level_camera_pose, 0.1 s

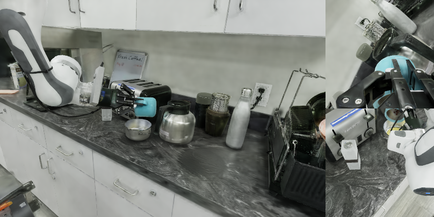R -74 223 649, 97 13 19, 1 79 -62, 15. Camera 394, 3 35 94, 100 -8 0
R482556412597513519501579438015

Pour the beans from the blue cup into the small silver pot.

R481559412598503522513573433000
